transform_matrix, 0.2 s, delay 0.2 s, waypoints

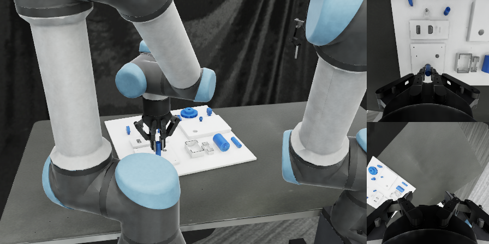R 323 -246 307, -1 0 -100, -67 -74 1, 85. L 365 179 67, 0 0 -100, 14 -99 0, 15. Camera -603 313 661, 86 -19 -47, -21 -98 0
right matrix: 0.740 -0.673 -0.013 0.323 -0.673 -0.740 0.003 -0.246 -0.012 0.007 -1.000 0.307; gripper: 0.085
left matrix: 0.991 0.136 0.005 0.365 0.136 -0.991 0.000 0.179 0.005 0.001 -1.000 0.067; gripper: 0.015

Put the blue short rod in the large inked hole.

right matrix: 0.740 -0.673 -0.014 0.322 -0.673 -0.740 0.003 -0.246 -0.012 0.007 -1.000 0.307
left matrix: 0.989 0.146 0.004 0.363 0.146 -0.989 0.001 0.180 0.004 0.000 -1.000 0.063; gripper: 0.000
